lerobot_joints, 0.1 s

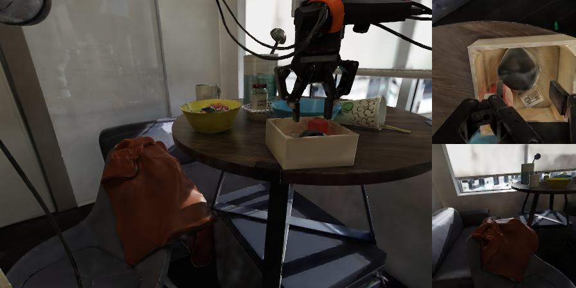R joints -33 31 -17 -67 9 100 -82, 522 -500 88, 3 -3 -100, -58 82 -4, 56. Camera 67 -609 209, 75 56 -36, 58 -81 -5
{"j1.pos": -32.5, "j2.pos": 31.3, "j3.pos": -16.7, "j4.pos": -67.4, "j5.pos": 9.4, "j6.pos": 100.5, "j7.pos": -82.3, "grip.pos": 64}

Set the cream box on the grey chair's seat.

{"j1.pos": -28.0, "j2.pos": 25.9, "j3.pos": -17.6, "j4.pos": -74.2, "j5.pos": 3.4, "j6.pos": 99.8, "j7.pos": -80.2, "grip.pos": 49}
